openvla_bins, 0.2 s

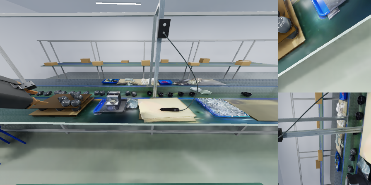R 495 44 144, 0 -33 94, 1 94 33, 72. L -447 23 345, -1 30 96, 79 58 -17, 72. Base. Camera 597, 0 -88 -47

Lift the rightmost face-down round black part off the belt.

128 128 128 128 128 128 255 128 128 128 128 128 128 255 136 129 128
